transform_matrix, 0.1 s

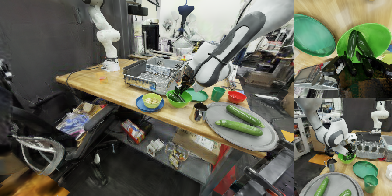R 670 50 62, 38 4 -93, -14 99 -1, 42. Camera 197 529 436, 75 -39 -54, -45 -89 2
matrix: -0.917 -0.136 0.375 0.670 -0.129 0.991 0.044 0.050 -0.378 -0.009 -0.926 0.062; gripper: 0.042

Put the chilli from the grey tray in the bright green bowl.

matrix: -0.918 -0.136 0.372 0.668 -0.129 0.991 0.043 0.049 -0.375 -0.008 -0.927 0.068; gripper: 0.041
